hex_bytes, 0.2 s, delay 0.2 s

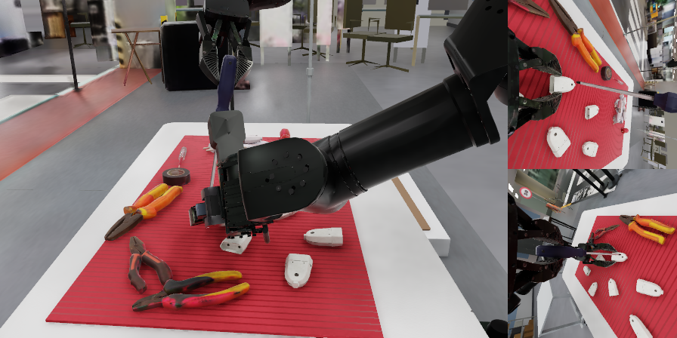R -46 142 783, 5 69 -72, 96 17 23, 26. L -66 376 739, -22 54 81, 97 0 26, 37. Camera 395, 0 36 93, 100 0 0

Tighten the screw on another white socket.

7FC8047FD800800800FFF800800800800800800B80
